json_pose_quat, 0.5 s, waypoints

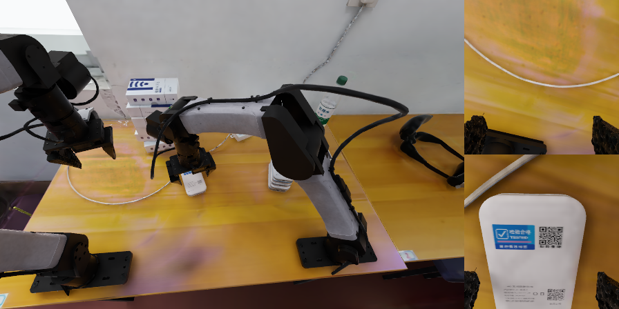R 236 68 30, -1 -2 -100, 30 -95 1, 85. L 217 290 161, 0 -1 -100, 31 -95 1, 76. Camera -90 2 553, 62 -10 -78, -8 -99 6
{"right": {"position": [0.236, 0.068, 0.030], "rotation": [0.007, 0.988, 0.154, -0.004], "gripper": 0.085}, "left": {"position": [0.217, 0.290, 0.161], "rotation": [0.005, 0.988, 0.155, -0.003], "gripper": 0.076}}

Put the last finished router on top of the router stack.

{"right": {"position": [0.239, 0.071, 0.017], "rotation": [0.003, 0.988, 0.153, 0.002], "gripper": 0.086}}
